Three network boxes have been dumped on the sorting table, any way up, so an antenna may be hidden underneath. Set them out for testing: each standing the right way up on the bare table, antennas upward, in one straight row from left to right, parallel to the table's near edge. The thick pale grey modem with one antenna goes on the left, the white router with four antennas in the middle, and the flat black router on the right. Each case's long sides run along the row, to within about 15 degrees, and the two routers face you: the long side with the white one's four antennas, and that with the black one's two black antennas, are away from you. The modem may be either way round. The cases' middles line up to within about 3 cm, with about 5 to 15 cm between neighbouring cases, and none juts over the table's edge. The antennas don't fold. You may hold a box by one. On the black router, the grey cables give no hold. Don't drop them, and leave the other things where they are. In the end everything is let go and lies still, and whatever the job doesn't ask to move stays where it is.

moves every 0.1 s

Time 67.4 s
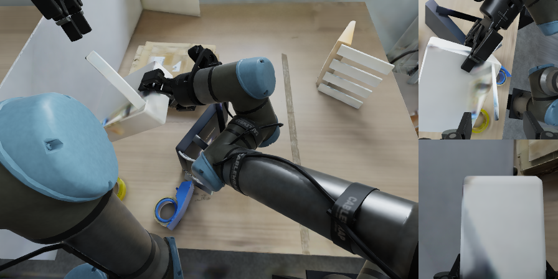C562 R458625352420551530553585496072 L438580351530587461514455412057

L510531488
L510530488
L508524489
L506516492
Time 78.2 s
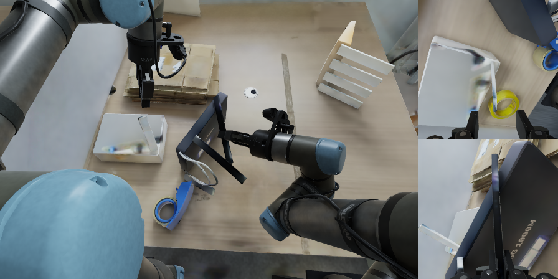C562 R505659341424546546559578519009 L451635353479591464536473411043

R501481500 L500484504506494501500
R507464504498503498491 L496474502512489501500
R512454509497505496491 L492470499515486501500
R528448518492511489491 L485469492519481500500
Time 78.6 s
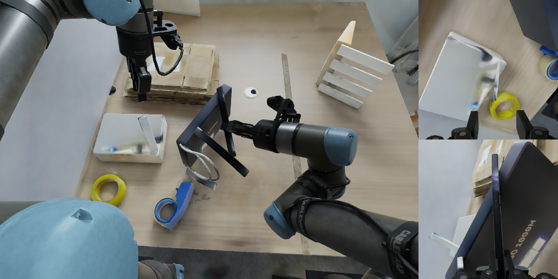C562 R508648342428551548563576514009 L450627354482595474549486414043

R539451523488514485491 L481469488521478499500
R550461526483518481491 L476471483522476498500
R551471526482518482491 L475472482522476497500
R552483524480518483491 L474474481521476495500
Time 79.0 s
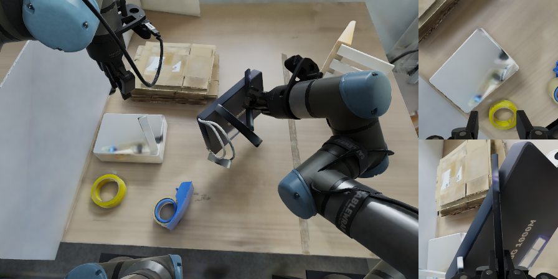C562 R525635351453575547578560484009 L441617348489599497572505431043

R552488523480518484491 L474475481521476494500
R552496521478518485491 L474476480520476492500
R552500520477518486491 L474477480519476491500
R551506518476517488491 L474478480519476489500
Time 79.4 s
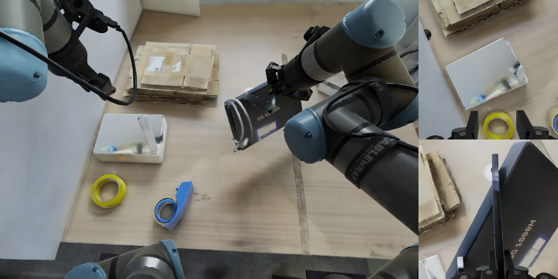C562 R544634359477592531580536452009 L432608341497598520590511458043

R551508517476517488491 L475479481518477488500
R549512515475517490491 L479483483516480488500
R549515514475518491491 L483485486514482489500
R547521511474518493491 L489491491510487491500
